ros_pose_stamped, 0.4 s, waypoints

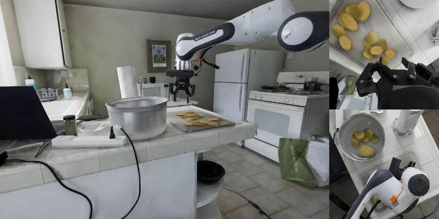R 788 -47 89, 10 -1 -100, 95 31 9, 73. Camera 219 692 243, 67 -71 -21, -73 -68 -3
pose: {position: {x: 0.7880, y: -0.0469, z: 0.0889}, orientation: {x: 0.585, y: 0.810, z: 0.026, w: 0.041}}
gripper: {position: 0.0726}

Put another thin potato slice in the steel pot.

pose: {position: {x: 0.7861, y: -0.0978, z: 0.0468}, orientation: {x: 0.567, y: 0.823, z: 0.005, w: 0.032}}
gripper: {position: 0.0727}
